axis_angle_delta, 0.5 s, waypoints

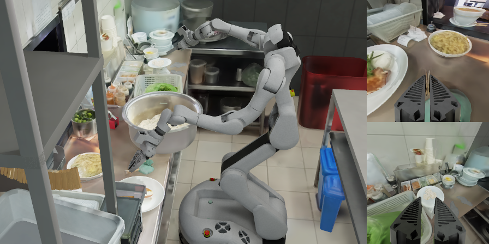R 470 -593 276, 71 -35 -61, -45 -89 0, 44. L 540 358 43, 56 32 -77, 49 -87 0, 11. Base. Camera 64 2137 1491, 10 -84 -54, -99 -12 0

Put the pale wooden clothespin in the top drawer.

right position: 0.0 0.0 0.0; rotation: 0.84 0.44 0.30 0.1; gripper: 4.4
left position: 0.8 -0.1 2.2; rotation: -0.64 -0.67 -0.36 1.1; gripper: 0.6
base: 0.0 0.0 0.0
